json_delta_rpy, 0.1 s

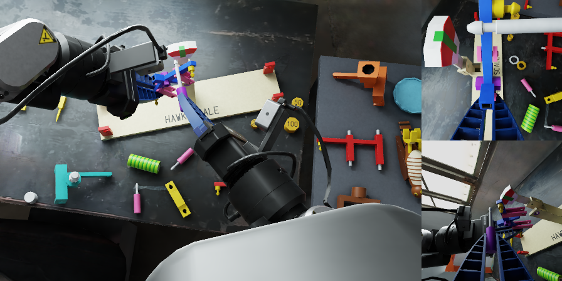R 381 -12 229, 91 38 -17, -1 -38 -92, 15. L 455 34 131, -1 -60 -80, -100 2 -1, 8. Camera 126 7 869, 28 -7 -96, -23 -97 0

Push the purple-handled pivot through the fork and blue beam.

{"right": {"grip": 0.00}, "left": {"position": {"x": -5.4, "y": 0.2, "z": 0.0}, "grip": 0.00}}
